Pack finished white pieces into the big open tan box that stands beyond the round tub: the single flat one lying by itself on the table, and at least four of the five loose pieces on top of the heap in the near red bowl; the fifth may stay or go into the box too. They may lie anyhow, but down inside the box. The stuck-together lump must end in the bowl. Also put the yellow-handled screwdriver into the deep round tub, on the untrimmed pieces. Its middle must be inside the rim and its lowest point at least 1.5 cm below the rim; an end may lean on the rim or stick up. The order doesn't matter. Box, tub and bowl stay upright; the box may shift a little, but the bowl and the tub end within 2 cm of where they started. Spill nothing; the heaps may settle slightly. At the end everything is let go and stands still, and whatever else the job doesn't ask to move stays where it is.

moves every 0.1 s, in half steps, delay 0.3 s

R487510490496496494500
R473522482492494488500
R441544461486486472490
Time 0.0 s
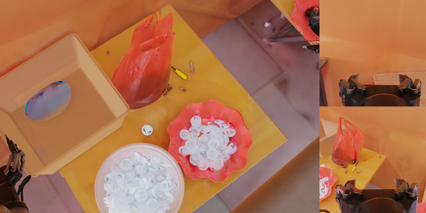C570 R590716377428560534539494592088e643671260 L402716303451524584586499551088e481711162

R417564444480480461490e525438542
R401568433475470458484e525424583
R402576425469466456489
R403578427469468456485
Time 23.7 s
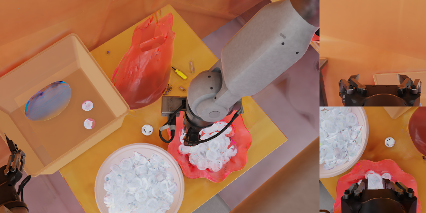C570 R513760319490599499500501600032e572613344 L402716303451524584586499551088e481711162

R380436535499532508490
R376452544498540510490e443484490
R375466550497546512490e440496493
R377506547498544510490
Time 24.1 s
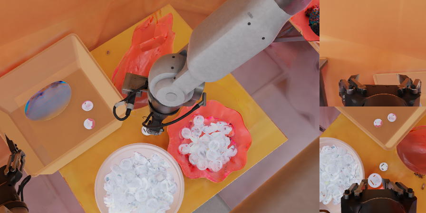C570 R490746324486599500521503598032e561606343 L402716303451524584586499551088e481711162

R380542535496540509490
R397578516495534507490
R410594507495530507490e444618499
R421606496495528507490e460638498
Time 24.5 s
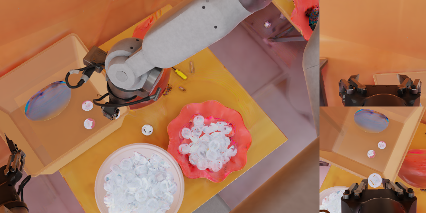C570 R466743331479598502550509586032e549609341 L402716303451524584586499551088e481711162

R425612491495528507490
R438600493496524505490
R451586498496524505490e484616476
R467562505498514504490e505600483
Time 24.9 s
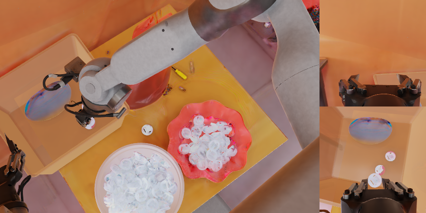C570 R448762331475597503567515573032e537631341 L402716303451524584586499551088e481711162

R484548502497506501490
R491522505500502500514
R495506502500502500512
R497500501500500500509
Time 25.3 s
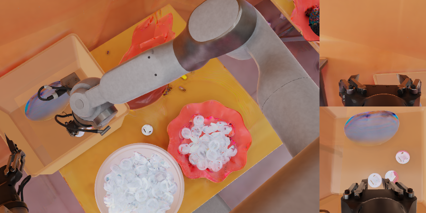C570 R440778330473596503574519564032e533650336 L402716303451524584586499551088e481711162

hold
hold
hold
hold
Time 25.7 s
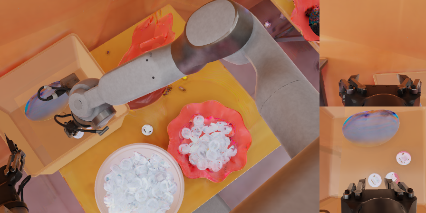C570 R439780330473596503575519564043e532652336 L402716303451524584586499551088e481711162

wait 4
R506482501501498498500
R513464499
R534424502508488492500e541464527
R554396502513476486500e550446531
R556378496511474485496
R563376497513474486500
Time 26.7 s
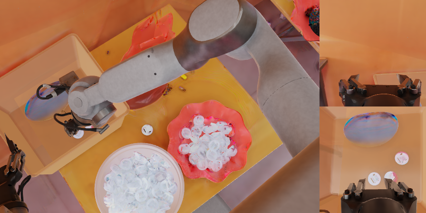C570 R442775331475597505573516566043e534648337 L402716303451524584586499551088e481711162

R582392492514468482494
R600408485517464477500e548428514
R619446471516462474495e544448508
R627474459511462474500
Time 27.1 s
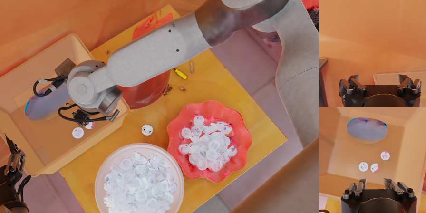C570 R454751332485598510561501579039e544634343 L402716303451524584586499551088e481711162

R635510452509466475495
R628530451507472479500
R631544444505474478500e504494500
R628548442505474478500e490496498
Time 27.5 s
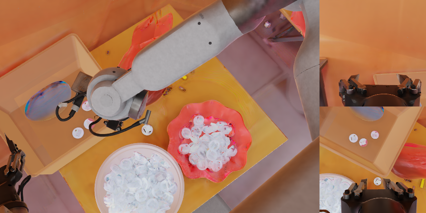C570 R478742327499598519537483591034e551624344 L402716303451524584586499551088e481711162

R621548437506470476495
R617552431506468472500
R603562425504468471495
R589568425504468471500e388552466
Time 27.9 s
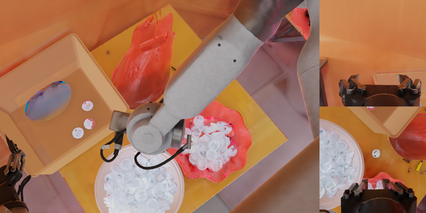C570 R503750317510596525515473595031e551624344 L402716303451524584586499551088e481711162

R559560456501482483500e414534471
R532548492501494494500
R514524508
R506508501
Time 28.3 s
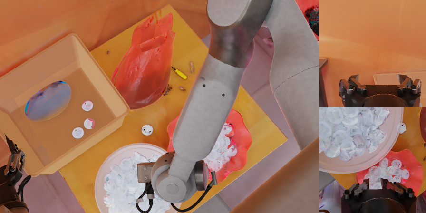C570 R522763302521593532489470595025e537633341 L402716303451524584586499551088e481711162

hold
hold
hold
hold
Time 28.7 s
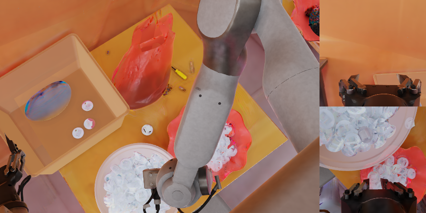C570 R524767302522592532487470594025e534636339 L402716303451524584586499551088e481711162

R505514502497492497500
R508530506496482494500
R511536509497482492500
R511534509496486494500e473508488
R509528510499492497500e474502489
R507520514
R504512506
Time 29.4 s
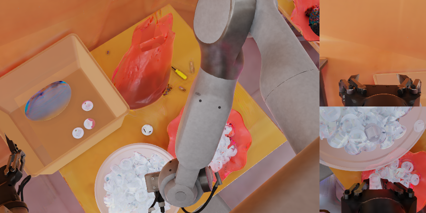C570 R526773303522592532476474593025e532638338 L402716303451524584586499551088e481711162

R504504502
hold
hold
R502500501500500500482
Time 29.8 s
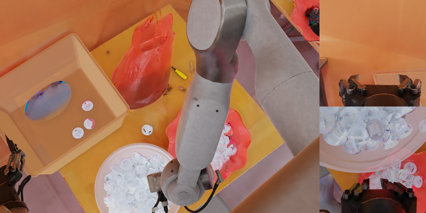C570 R526777304522592532474474593025e530639337 L402716303451524584586499551088e481711162

R502500501500500500482
R499480497500500500489
R496462494500500500494e490466498
R493446495500500500494e491450500
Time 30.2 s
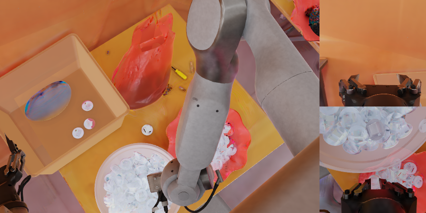C570 R526777304522592533474474593016e529638337 L402716303451524584586499551088e481711162

R495440498500500500494
R496462498
R498488499
hold
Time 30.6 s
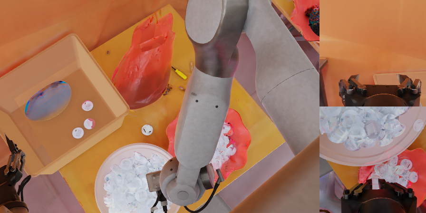C570 R526769304523592532474474593014e529632337 L402716303451524584586499551088e481711162

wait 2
R487482505495496507490
R474466510490492513490
R442440523477484527490
R417420531468478538490e621360513
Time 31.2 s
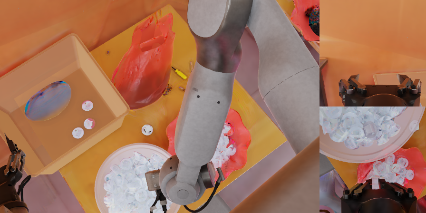C570 R525765304521592532474474593014e531627338 L402716303451524584586499551088e481711162

R401416551479478534490e578364491
R392422558490476524490
R381438564493478521490
R373448571495480522490
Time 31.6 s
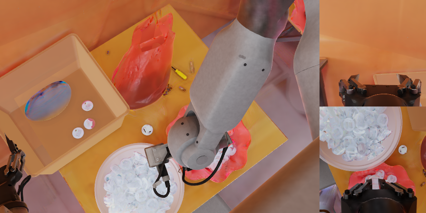C570 R511753308498599516465484593014e548609341 L402716303451524584586499551088e481711162

R370462574494482524490e486468483
R367470575494480524490e474486489
R371496575498476521490
R368518571497476523490
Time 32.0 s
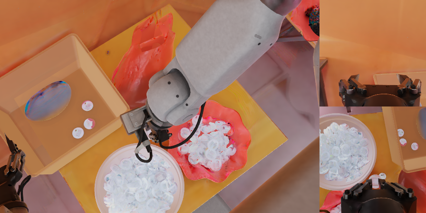C570 R487741318480598506452485587014e552596338 L402716303451524584586499551088e481711162

R385558559505474509490e431580509
R397584556517474496490e407594499
R409606534515478496490
R421618531514482497490
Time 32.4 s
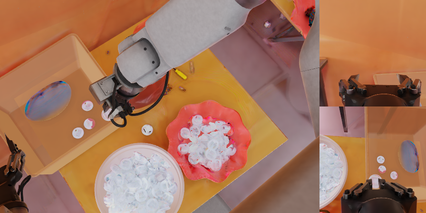C570 R461742330466594498439480577014e543601337 L402716303451524584586499551088e481711162

R440616528515484496490e442624483
R447606523515484496490e460624482
R461576516507492499490
R473550508
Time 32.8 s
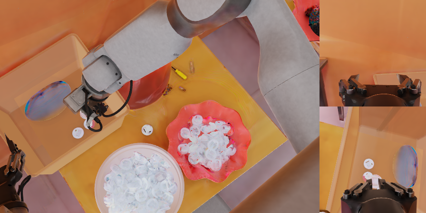C570 R444764336469595503426474563014e526621335 L402716303451524584586499551088e481711162

R486520511500502500514e503534497
R496506505500500500512e509518504
R497498503499502502509
hold
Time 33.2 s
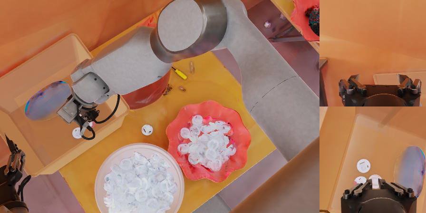C570 R438778338470595505423473557014e520637332 L402716303451524584586499551088e481711162

hold
hold
hold
hold
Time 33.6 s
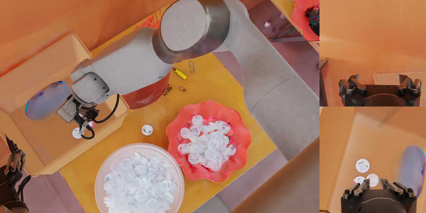C570 R437779339470595505423473558024e522638333 L402716303451524584586499551088e481711162

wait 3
R506484501
R513468499
R533434504497504497500
R554410502494510493500e575440539
R566394505494510493500e595434543
R570392495491508496500
R579398499493508497500
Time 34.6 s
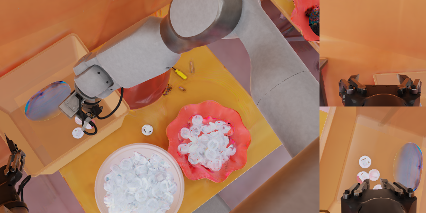C570 R443770340472596505424475560024e527631336 L402716303451524584586499551088e481711162

R588406503493512495500
R607438505491514490500
R617462507491514490500
R622510505491514490500
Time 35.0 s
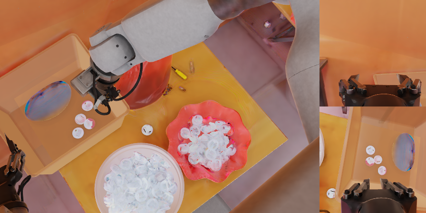C570 R458749343476597503429480568024e547617343 L402716303451524584586499551088e481711162

R615542498491514492500
R584578471491514490500
R551596453493514491500
R523606438493510491500
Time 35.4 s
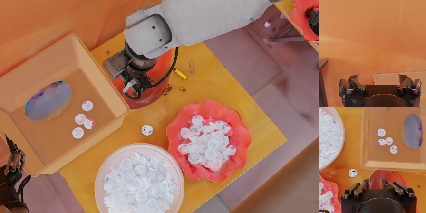C570 R481745345482598500436489576024e563611344 L402716303451524584586499551088e481711162

R507606444494510493500
R497578466497506497500
R500552485
R494522499e475508498
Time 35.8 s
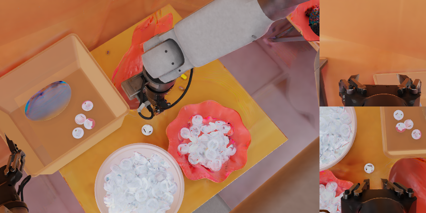C570 R491764336488599497444496583024e563622346 L402716303451524584586499551088e481711162

R496508498e481496498
R499500506
hold
hold
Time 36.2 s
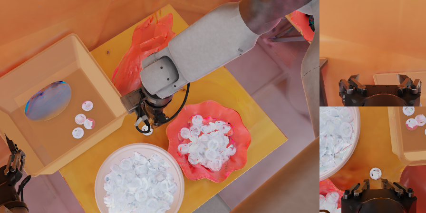C570 R491773332489599496445498584024e558629346 L402716303451524584586499551088e481711162

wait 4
R498514499500506500500
R495530498500512500500
R495540496498514499500
R495540498498514499500e474522495
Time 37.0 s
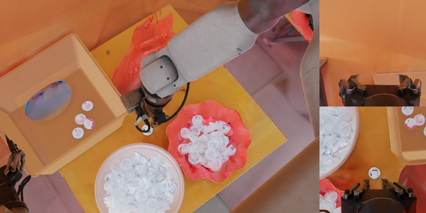C570 R490774333489599496446497584024e557629345 L402716303451524584586499551088e481711162

R497532501500508500500e469510495
R499524502
R504514502501500498483
R500506500500500500483
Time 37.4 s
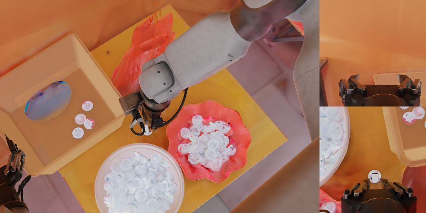C570 R489781332489599496454498589024e554634345 L402716303451524584586499551088e481711162

R500502500500500500489
R503502499500500500494
R503502499500500500494
R503502499500500500494
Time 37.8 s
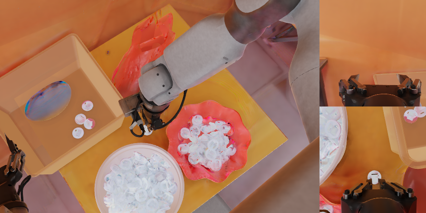C570 R489783333489599496454498589014e552634345 L402716303451524584586499551088e481711162

R503482499
R504462500
R499444502
R499438497e502440501
R499460497e495456498
R498486499
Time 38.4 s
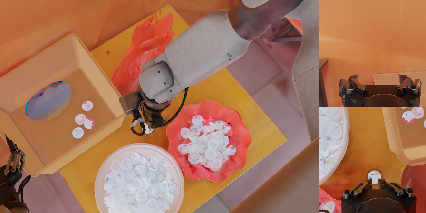C570 R490778333489599497454498589014e553631345 L402716303451524584586499551088e481711162

hold
hold
hold
R503482497499506502490
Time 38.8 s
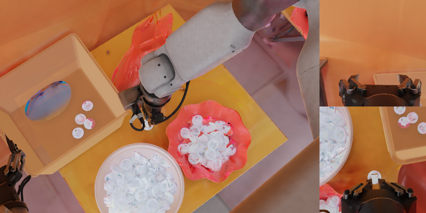C570 R490772333489599497454498589014e554624345 L402716303451524584586499551088e481711162

R510464498499510502490
R515424500498524504490
R516390498497534507490e577426494
R495376496493546510490e581428489
R479378493493554510490
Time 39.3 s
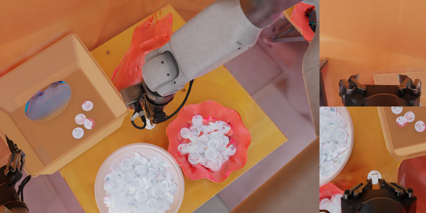C570 R492767333488599497460498592014e559621345 L402716303451524584586499551088e481711162

R436410492492556514490
R402442490489556515490
R381484492489550510490e424506504
R370510498492542509490e392512503
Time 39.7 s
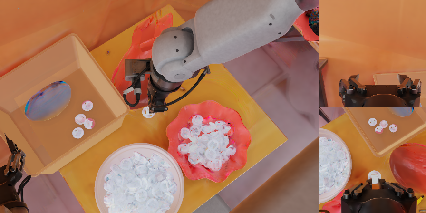C570 R490744333481598498496501600014e572611344 L402716303451524584586499551088e481711162

R371534505492540509490
R377548507492542509490
R388570506490544509490
R394582504487544510490
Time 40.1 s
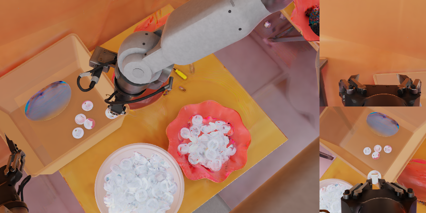C570 R466741331472596498531510595014e559614344 L402716303451524584586499551088e481711162

R411600509488538508490
R417606510490534509490
R432596510492532508490e464618471
R441584509492528508490e479614469
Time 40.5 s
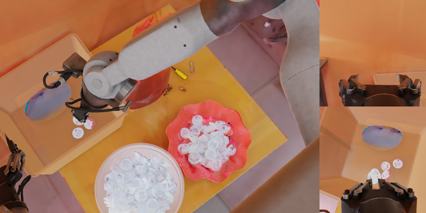C570 R444756331466594500557521579014e542630342 L402716303451524584586499551088e481711162

R459562508494518504490
R475544507497506501490
R485518509500502500514
R497506507502502501512e503514497
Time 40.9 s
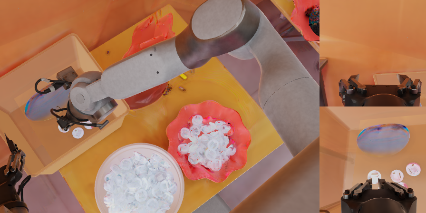C570 R431775331462592501570528565014e534651337 L402716303451524584586499551088e481711162

R498498504502500501509e508508501
hold
hold
hold
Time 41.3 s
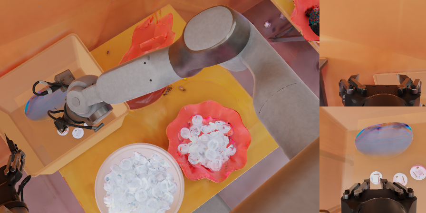C570 R428779332461592502571529564023e531656334 L402716303451524584586499551088e481711162

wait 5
R510484502
R520470504
R543438512506500501500
R564416513511498500500
R579404513509496500500e602448540
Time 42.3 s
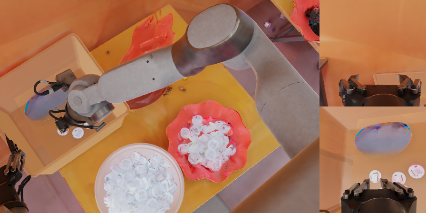C570 R430777332462592502571528564024e534654336 L402716303451524584586499551088e481711162

R585404511507496499500e610456533
R588406514508496501500
R588408514510494502500
R604426517511496500500
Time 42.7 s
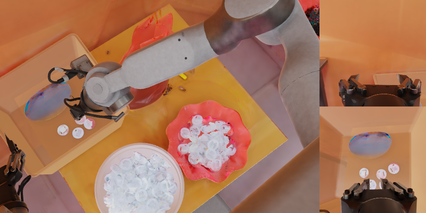C570 R444761338462592509571523566024e550644343 L402716303451524584586499551088e481711162

R612442518512496498500
R621480518512496498500e628498482
R623508519513496499500e628516473
R626544516512498497500
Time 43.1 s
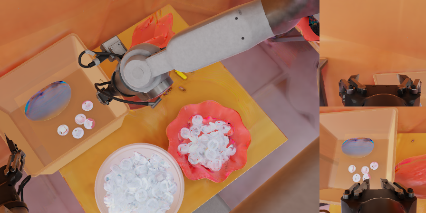C570 R465743344462591515570518569024e574634345 L402716303451524584586499551088e481711162

R615558517510496498500
R608570532510498498500
R605572550510500498500e567520466
R596572566510500498500e554524471
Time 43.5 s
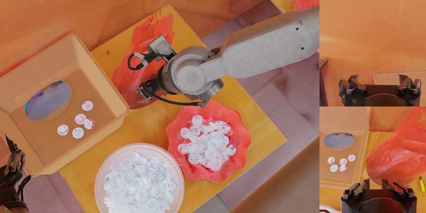C570 R489746350462589524568509573024e597635340 L402716303451524584586499551088e481711162

R592574579511500496500
R575576583511500496500
R566580583511500496500
R537564560507500499500
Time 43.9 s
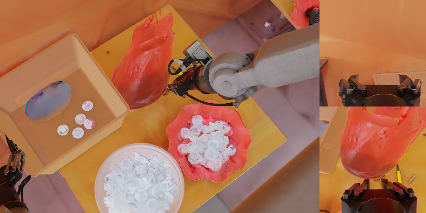C570 R509759360462587530566503575024e609638335 L402716303451524584586499551088e481711162

R514548537e486530503
R502524516e494522499
R502510505
hold
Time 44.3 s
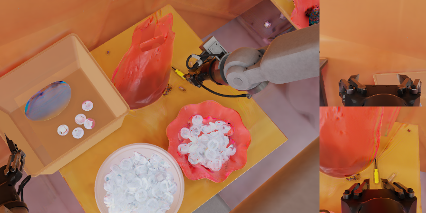C570 R518773374463586535566498575024e608641334 L402716303451524584586499551088e481711162

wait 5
R492512508
R485526513
R485532515501498498500
R488534517
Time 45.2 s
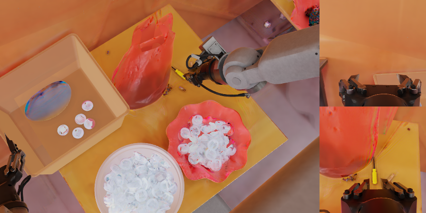C570 R518775375463586535566498575024e607644335 L402716303451524584586499551088e481711162

R491528516
R495522511
R499512508500500500482
R501504503500500500482
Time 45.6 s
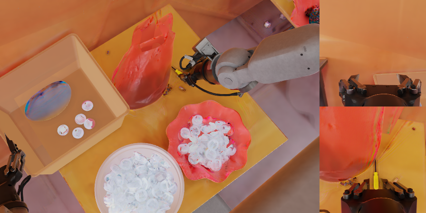C570 R515781378463586535565497576024e601648337 L402716303451524584586499551088e481711162

R504500502500500500489
hold
hold
hold
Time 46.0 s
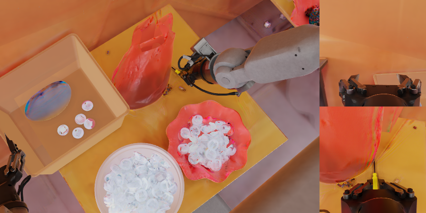C570 R514783379463586535565497576010e600649337 L402716303451524584586499551088e481711162

R505482498
R508464492
R504448495e541480487
R499440493e542480483
R495462496
R495486496
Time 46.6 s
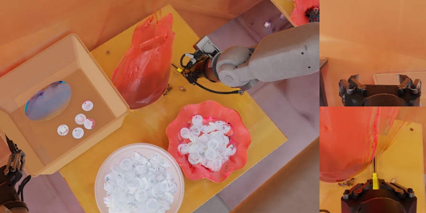C570 R516779379463586535565497576011e602647336 L402716303451524584586499551088e481711162

R498498499
R500500500
hold
R508492482
